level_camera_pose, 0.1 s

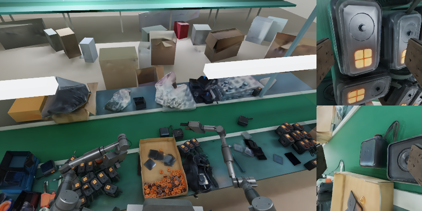R 252 1099 834, -77 47 43, 57 80 16, 78. L -293 1135 476, -31 90 -30, -66 -43 -62, 68. Camera 1252, 2 71 70, 100 -3 0
R563775459423547543557580516078 L427784369469590470434457438068

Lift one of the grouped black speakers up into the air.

L426785369469590470434457438067
